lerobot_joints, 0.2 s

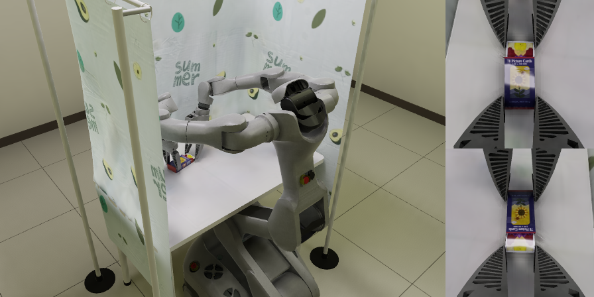R joints 11 -19 -99 -59 30 -22 63, 575 30 24, -6 37 -93, 98 18 1, 56. L joints -16 40 100 -88 -28 52 -58, 554 155 30, 2 -14 -99, -98 -17 0, 61. Camera -849 1014 1237, 64 -53 -56, -64 -77 0
{"right_j1.pos": 11.5, "right_j2.pos": -18.5, "right_j3.pos": -99.4, "right_j4.pos": -58.9, "right_j5.pos": 30.4, "right_j6.pos": -21.6, "right_j7.pos": 62.9, "right_grip.pos": 47, "left_j1.pos": -16.0, "left_j2.pos": 40.4, "left_j3.pos": 99.7, "left_j4.pos": -88.2, "left_j5.pos": -28.4, "left_j6.pos": 52.1, "left_j7.pos": -57.7, "left_grip.pos": 51}

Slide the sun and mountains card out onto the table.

{"right_j1.pos": 11.5, "right_j2.pos": -18.6, "right_j3.pos": -99.4, "right_j4.pos": -58.6, "right_j5.pos": 30.4, "right_j6.pos": -21.3, "right_j7.pos": 63.1, "right_grip.pos": 43, "left_j1.pos": -16.0, "left_j2.pos": 40.4, "left_j3.pos": 99.7, "left_j4.pos": -88.2, "left_j5.pos": -28.4, "left_j6.pos": 52.1, "left_j7.pos": -57.7, "left_grip.pos": 49}
